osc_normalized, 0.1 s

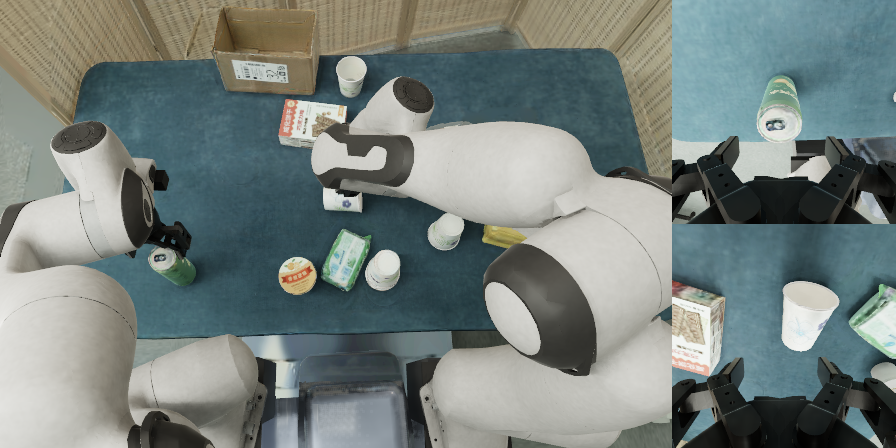R 443 13 126, 4 35 -94, -98 -16 -10, 75. L 249 351 184, -22 1 -98, -2 -100 0, 85. Camera 17 15 1063, 31 0 -95, 0 -100 0

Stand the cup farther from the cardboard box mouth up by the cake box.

[-0.013, -0.015, 0.008, 0.088, 0.037, -0.045, -0.76, 0.000, 0.000, 0.000, 0.000, 0.000, 0.000, -1.00]
